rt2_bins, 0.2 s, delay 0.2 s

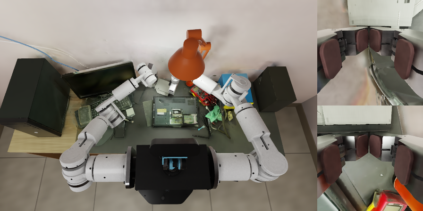R 650 -79 13, 31 -7 -95, 85 -42 31, 15. L 715 80 18, 32 -17 -93, -85 38 -37, 16. Camera -47 45 1338, 38 1 -93, -1 -100 -1

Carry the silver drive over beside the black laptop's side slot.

0 127 128 135 128 128 128 218 126 130 134 128 128 128 216
